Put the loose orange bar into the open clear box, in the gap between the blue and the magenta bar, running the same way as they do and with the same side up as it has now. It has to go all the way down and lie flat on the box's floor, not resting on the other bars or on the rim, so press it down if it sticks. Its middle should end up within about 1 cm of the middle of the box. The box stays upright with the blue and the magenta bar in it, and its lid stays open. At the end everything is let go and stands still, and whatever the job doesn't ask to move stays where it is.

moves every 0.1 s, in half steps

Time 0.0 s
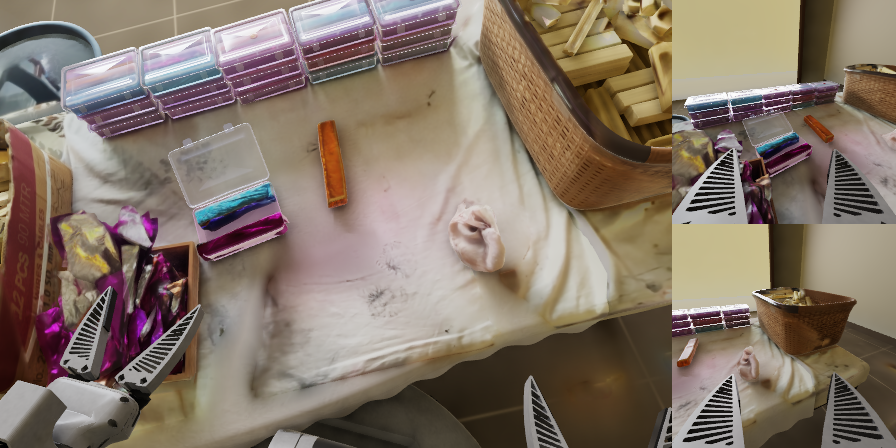C566 R556632253523538590597496477119e498580101 L426629282520533592598499480119e406581123

L494502526496500501500
L487504550494498501495
L483500586492498502485e452634595
L480500609488498501488e442666649
L499496628488498501486
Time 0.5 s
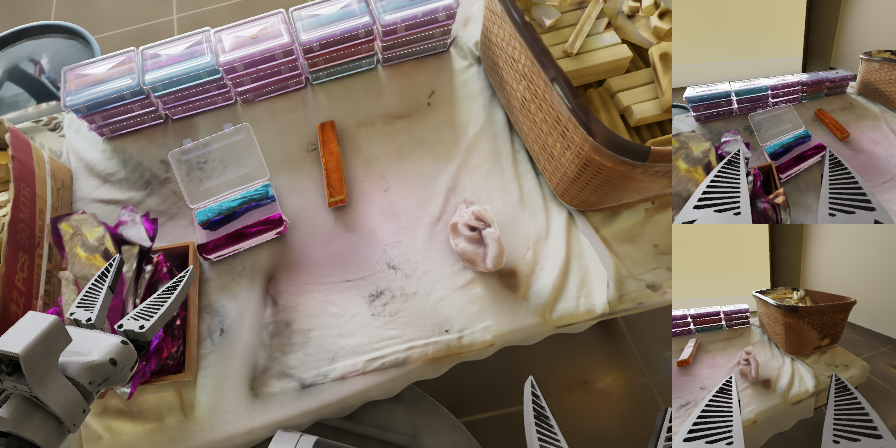C566 R556632253523538590597496477119e498580101 L421634299517543589598498482100e401605143

L511496639488496501490
L535504634488496503489
L557508622488496503494
L578514599490496502494
L597520580488496501500
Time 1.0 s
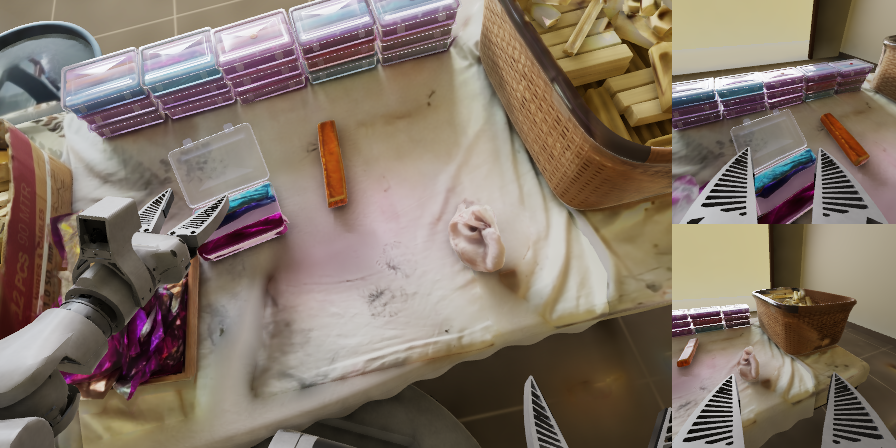C566 R556632253523538590597496477119e498580101 L432639326512552585599500486083e409626189

L621526562485498497500e672496598
L645532559483498498500e663480584
L663528557487502497500e641468568
L641522552491500498500
L610522542494498499500
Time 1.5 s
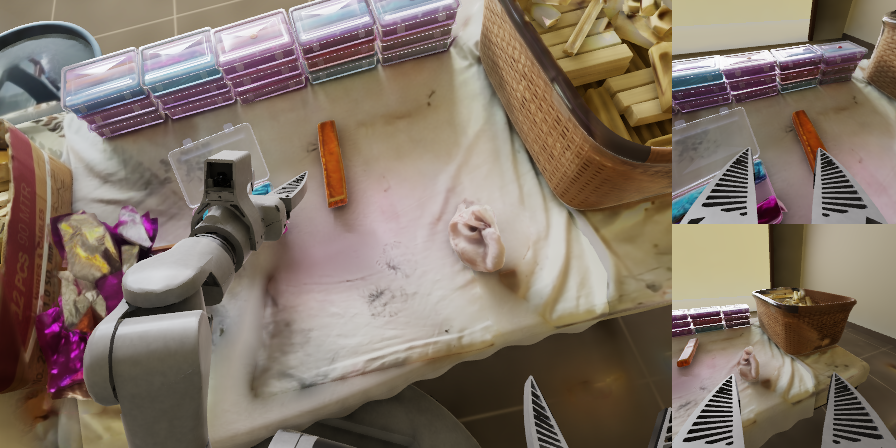C566 R556632253523538590597496477119e498580101 L463648339510561578599498488082e439622206

L603518538494500499500
L570514529
L550510519497500503500
L525504511
L510496508
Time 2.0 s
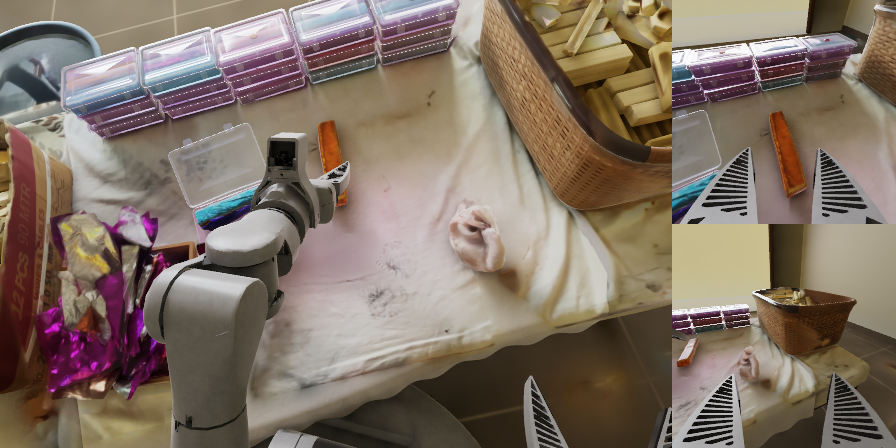C566 R556632253523538590597496477119e498580101 L477651344509564576599499489082e442620214

L503496503
L502498501
L502498501
L502498501
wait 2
L502516518498500500495
L504532536496498499495
L506542552496498499490
L508546562496498501490
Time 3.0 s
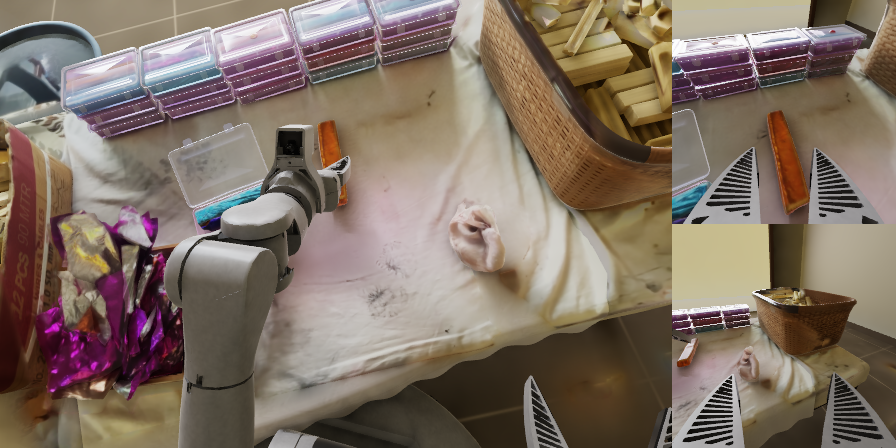C566 R556632253523538590597496477119e498580101 L478659351509566574599498490070e441618220

L509550557496498501490
L510548553498500500494e475490551
L507540537498500500494e468496540
L487534525
L493520514
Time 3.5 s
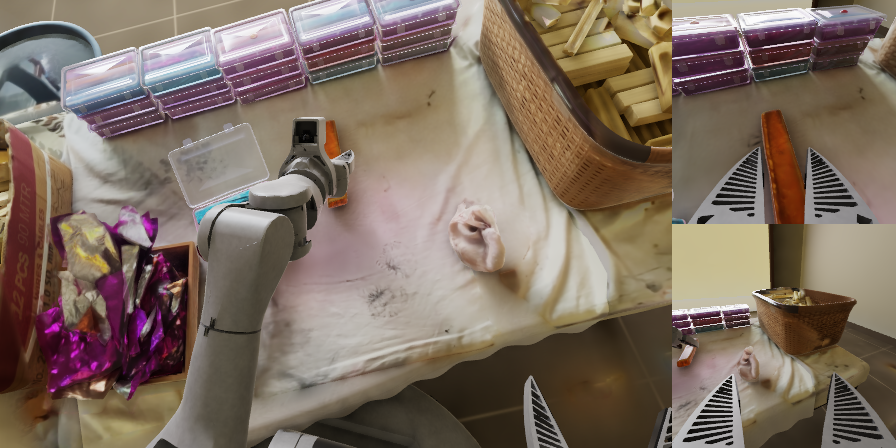C566 R556632253523538590597496477119e498580101 L480670361508568573600498491057e438616229

L497510507
L497504503e479502509
Le481504506
L488502503500500502495
L496500501500500502495
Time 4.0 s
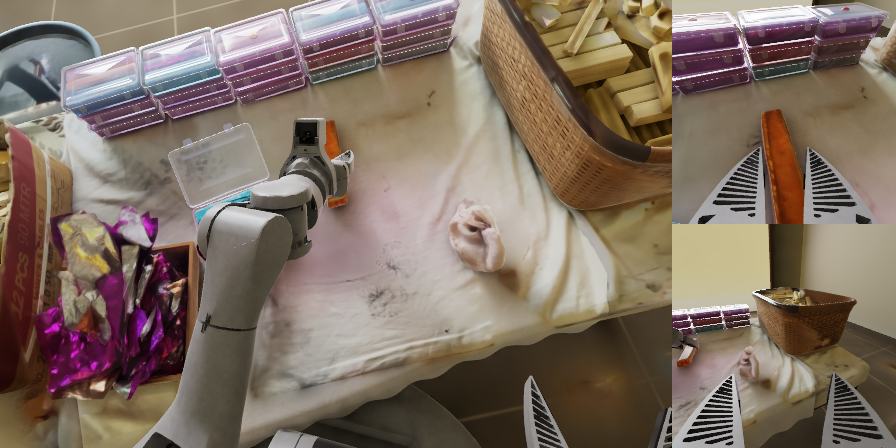C566 R556632253523538590597496477119e498580101 L479670361508568573600498491053e435616230

L498500500500500500490
L498500499500500500490
L498500500500500500490
L500502498500500500490
L501504498500500500490
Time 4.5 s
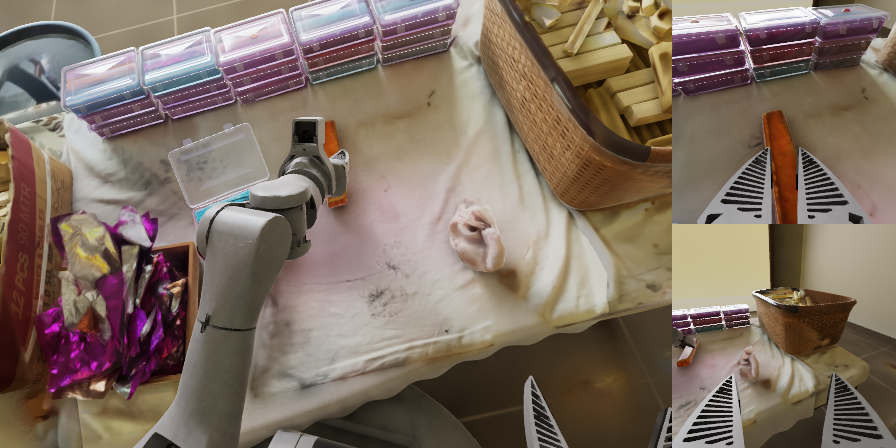C566 R556632253523538590597496477119e498580101 L479670362508568573600498491033e435616230

L501502498500500500490
L500502500500500500490
L500502500500500500490
L500502500500500500495
L500502500500500500495
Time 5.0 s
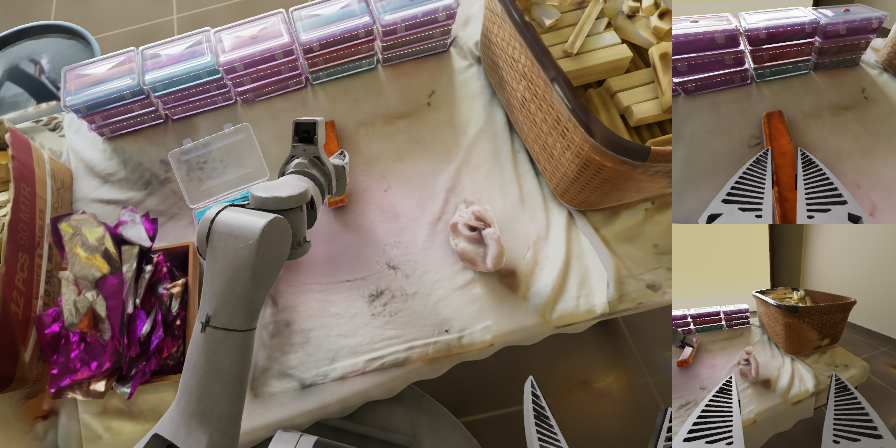C566 R556632253523538590597496477119e498580101 L479670362508567573600498491031e435617230

L500502500500500500495
L500502498500500500505
hold
hold
hold
hold
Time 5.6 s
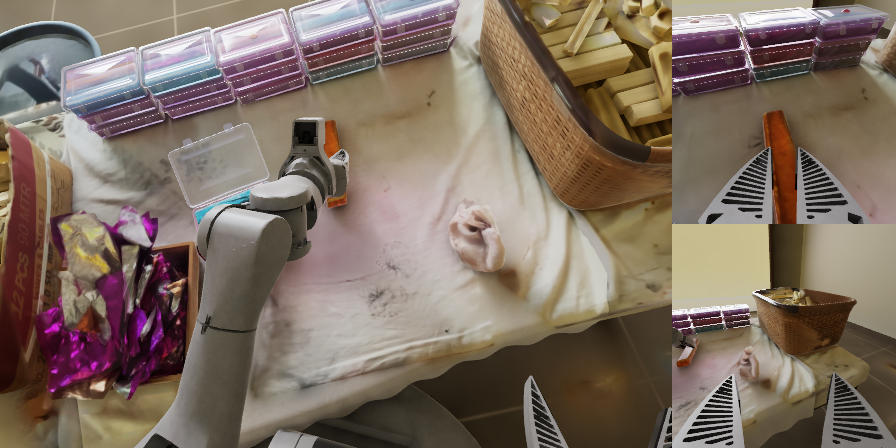C566 R556632253523538590597496477119e498580101 L479670362508567574600498491031e434617230

L490482492500510500500
L480464486504520499500
L458442479506530501500
L446432469508538500500
L434438470508542500500
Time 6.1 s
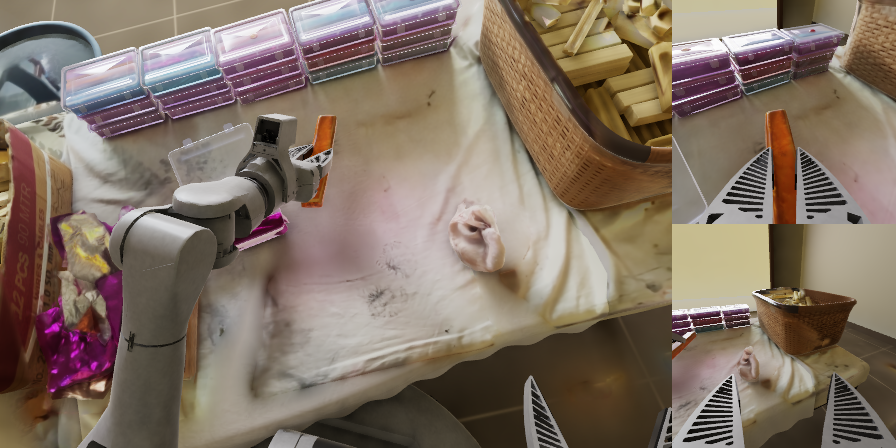C566 R556632253523538590597496477119e498580101 L474658355529564571594496465030e414618230

L431452467507546503500
L427466470505548505500
L430476471505548505500
L433484474505548503500
L434494474503548503500e376402504
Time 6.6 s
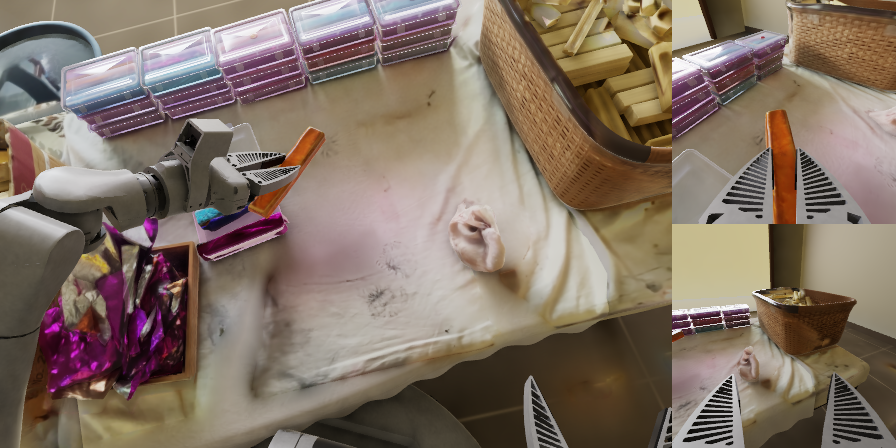C566 R556632253523538590597496477119e498580101 L462652344559562552569496427030e376605231

L432498473503548505500e403400508
L430500473502548508500
L431502469500548508500
L430496471500548508500
L428498473499542513500
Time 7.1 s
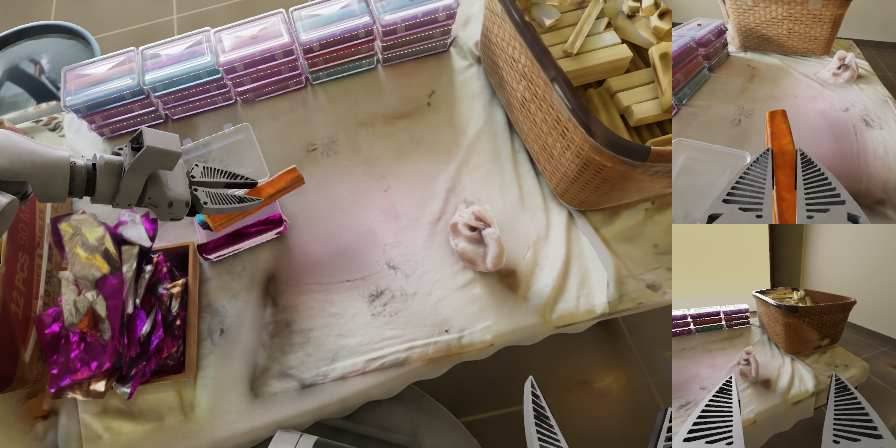C566 R556632253523538590597496477119e498580101 L446655332572567520531495405030e362584236

L431496479500536516500
L449494485499526515500e495440534
L466494494500518510500e496446528
L477484507503508505500
L493484512
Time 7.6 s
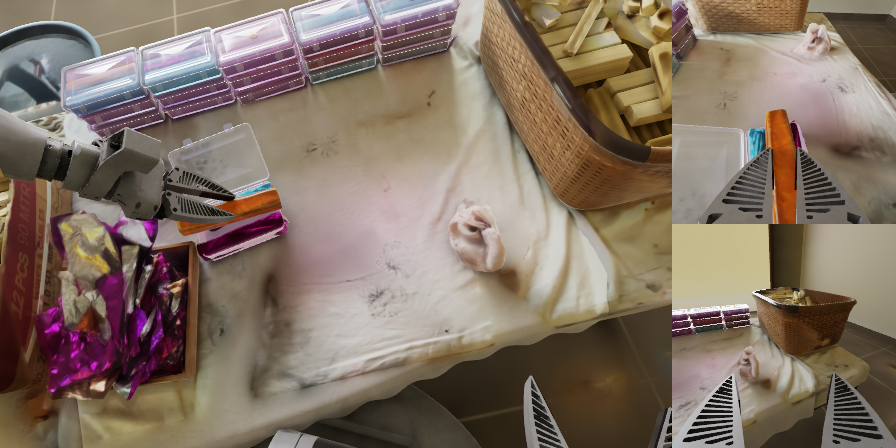C566 R556632253523538590597496477119e498580101 L436656328567574506515495401030e361574242

L501492506
L503494503
L504494501
L504494501
L502496501
L502496501
hold
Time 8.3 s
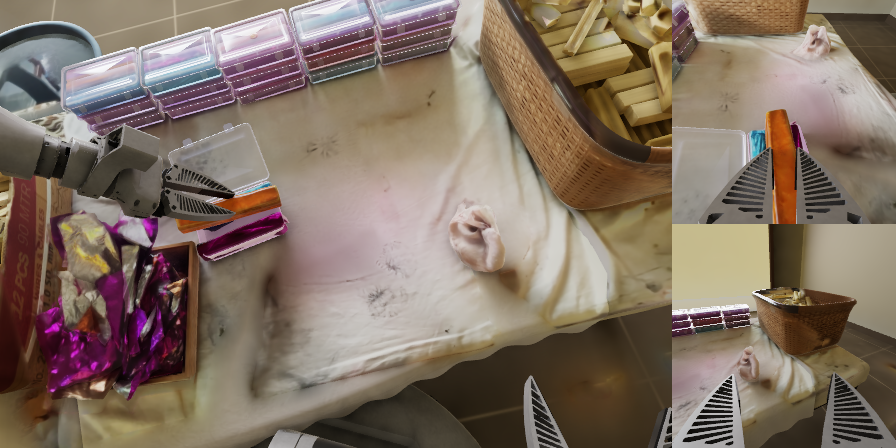C566 R556632253523538590597496477119e498580101 L437655328568573506514496401030e361573242

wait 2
L500504500500496500500
L500510502500494502500
L496516501499490502500
L496514501500490502500e488480494
L495524497499494502500e492478500
